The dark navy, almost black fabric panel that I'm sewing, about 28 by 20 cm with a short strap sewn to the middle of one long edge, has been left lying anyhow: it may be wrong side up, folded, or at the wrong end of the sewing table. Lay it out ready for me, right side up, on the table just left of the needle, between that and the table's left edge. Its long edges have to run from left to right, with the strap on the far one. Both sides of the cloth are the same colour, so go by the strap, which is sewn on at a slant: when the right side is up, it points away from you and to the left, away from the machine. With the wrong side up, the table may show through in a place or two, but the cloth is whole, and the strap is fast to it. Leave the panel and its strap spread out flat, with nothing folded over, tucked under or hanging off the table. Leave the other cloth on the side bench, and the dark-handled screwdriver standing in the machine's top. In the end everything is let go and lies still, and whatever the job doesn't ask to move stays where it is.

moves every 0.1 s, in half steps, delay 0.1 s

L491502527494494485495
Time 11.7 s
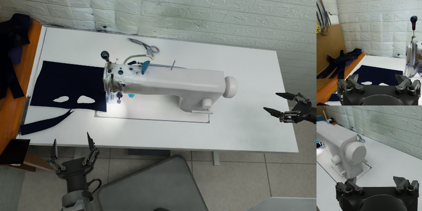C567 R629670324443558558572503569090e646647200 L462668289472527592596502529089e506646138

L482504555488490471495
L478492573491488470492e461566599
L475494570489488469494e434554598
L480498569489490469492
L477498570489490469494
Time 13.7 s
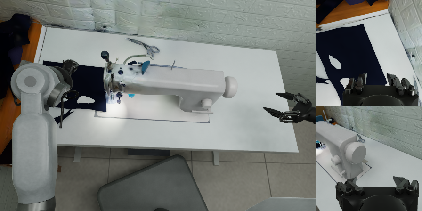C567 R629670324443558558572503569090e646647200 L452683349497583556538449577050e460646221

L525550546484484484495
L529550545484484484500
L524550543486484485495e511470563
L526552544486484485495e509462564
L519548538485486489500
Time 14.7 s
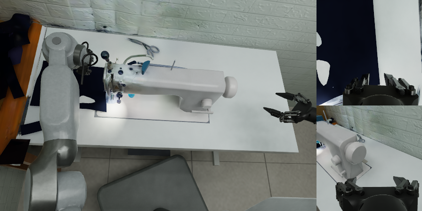C567 R629670324443558558572503569090e646647200 L465702367507592540509460591037e469634248

L501516509494496498500
L505514510497496497500
L507512511497496497500
L505510510497496497500
L507510511497496497500
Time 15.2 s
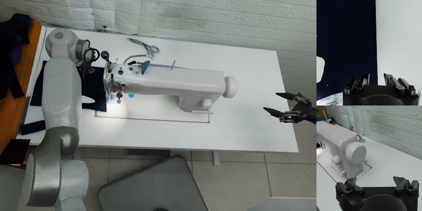C567 R629670324443558558572503569090e646647200 L465705370507593536505463593037e470629253

L506510508e500478519
L503506505e494484511
L492502499
L494502498
hold
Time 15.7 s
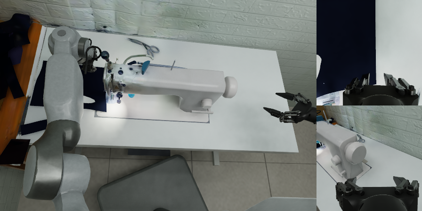C567 R629670324443558558572503569090e646647200 L466707371508593536504464593037e471626256

hold
hold
L499516508501498498483
L501528515501500498483
L503532511498500499488
L501526509
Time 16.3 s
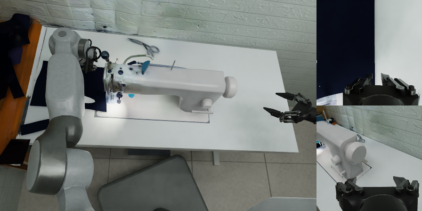C567 R629670324443558558572503569090e646647200 L466711374509593536503463593020e474623260

L500522506
L498518506
L497510501
L498510499
L501514503
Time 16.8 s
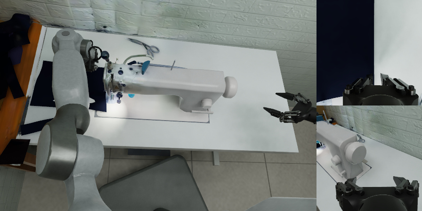C567 R629670324443558558572503569090e646647200 L466714375508593536502463593020e478618264

L501516503
L500514500
L498510499
L497504501
L497502501
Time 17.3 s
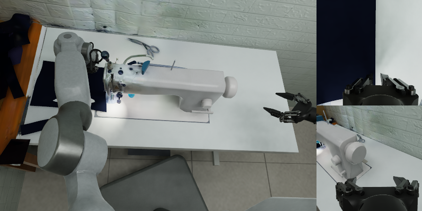C567 R629670324443558558572503569090e646647200 L466717376508593537503463593020e479617266

hold
hold
L501504498500500500500
L501506496
L502508494502500501490e483522482
L501508492502500501490e480524479
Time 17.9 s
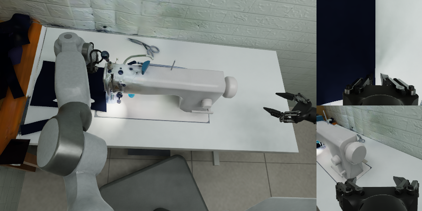C567 R629670324443558558572503569090e646647200 L466717376508592538502462592017e478618265

L502508492500502500484
L503504497498502499489
hold
Le497504497
Le494508494
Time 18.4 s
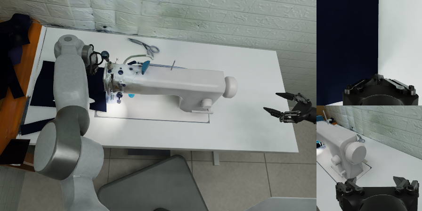C567 R629670324443558558572503569090e646647200 L466718375508592537503462593000e477619264

Le494506494
Le494506494
Le494506494
Le494506494
Le494506494
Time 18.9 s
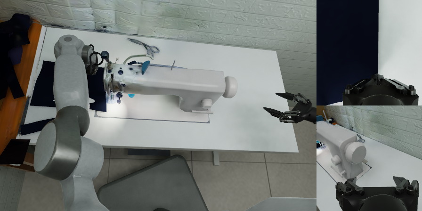C567 R629670324443558558572503569090e646647200 L466718374508593537503463593000e477619264

Le494506494
Le494506494
Le494506494
L501498504503500499514e496506494
L501498509504500499513e496504494
L500500506504500499510
L498504499
L497504497
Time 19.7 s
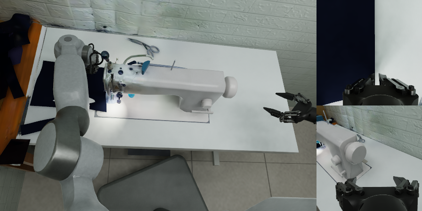C567 R629670324443558558572503569090e646647200 L467717376509591540503460592012e477619263

L497504497
L497504497
L497504497
L499502497
L499502497
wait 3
L499504496
L499506496497500501500
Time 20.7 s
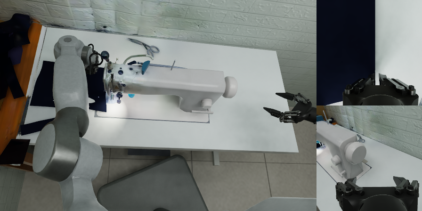C567 R629670324443558558572503569090e646647200 L467718376508591540503460591012e476620263

L500506494
L498508493
L500506494
L500506494
L500506494
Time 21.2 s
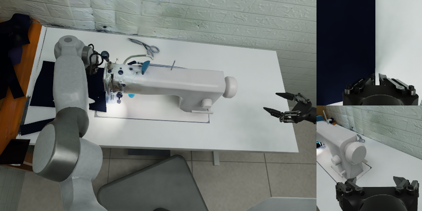C567 R629670324443558558572503569090e646647200 L467718376508591540503460592012e476620263

L499506496
L499506496
L499506496
L499506496
L501506496
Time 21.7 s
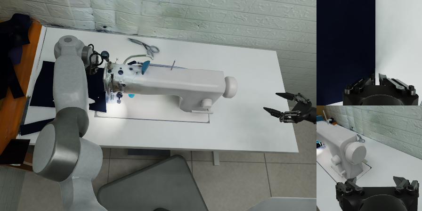C567 R629670324443558558572503569090e646647200 L467718376508592539503460592011e476620263

L501506496
L499506496
L499504496
L499504496
L501506496
L501506496
L499504496
L499504496
L501504496
L510504476508504488500
L516502457517510474500
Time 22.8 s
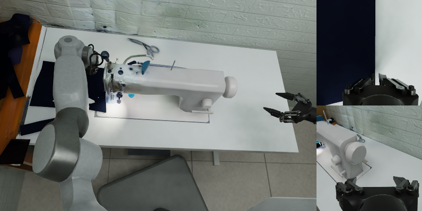C567 R629670324443558558572503569090e646647200 L468718375512590542502458591011e473623258

L515500446521512469500
L522500446520512471500
L524500439515510480500
L521500429508506488500
L516502452504504495500
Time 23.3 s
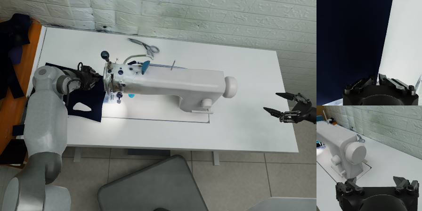C567 R629670324443558558572503569090e646647200 L471717359534578553498444583011e459637235

L512504451501504496500
L513504435502504494500
L505504445
L510504451501502496500
L514504450502502494500
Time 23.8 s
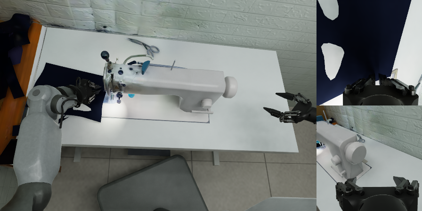C567 R629670324443558558572503569090e646647200 L474717348538575554497442582011e455642221

L510504451504502495500
L509504467
L509504473501500496500
L509504473
L506504475501502496500
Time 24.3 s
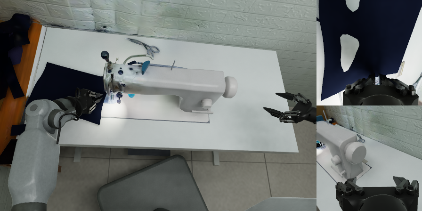C567 R629670324443558558572503569090e646647200 L476717340542571556495440580011e453644211

L507504477
L507504479e507510479
L506504481501500498500e509512480
L508504482
L508504482501502498500
